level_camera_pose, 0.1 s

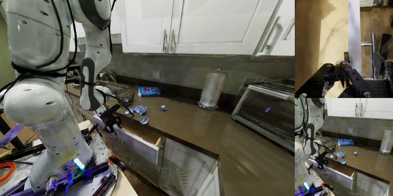R -199 509 481, 52 84 -17, -49 13 -86, 45. Camera 448, 1 45 89, 100 -1 0
R450627370552584483451513414045

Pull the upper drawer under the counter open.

R449627368549584480450508414044
